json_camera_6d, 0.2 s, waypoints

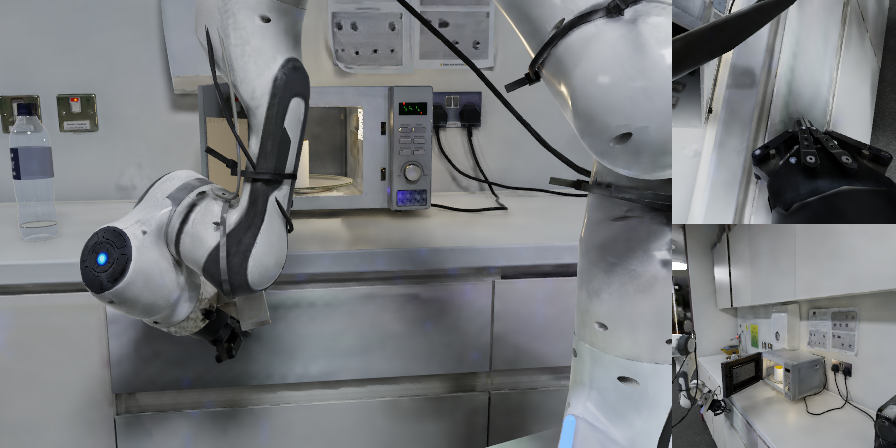R -143 161 949, 28 37 89, 25 86 -44, 0. Camera 214, -1 -98 -18
{"arm": {"position": [-0.143, 0.161, 0.949], "rotation": [0.927, -0.344, -0.151, 0.249, 0.864, -0.438], "gripper": 0.000}}

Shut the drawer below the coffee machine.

{"arm": {"position": [-0.150, 0.169, 0.954], "rotation": [0.929, -0.340, -0.143, 0.248, 0.863, -0.439], "gripper": 0.000}}
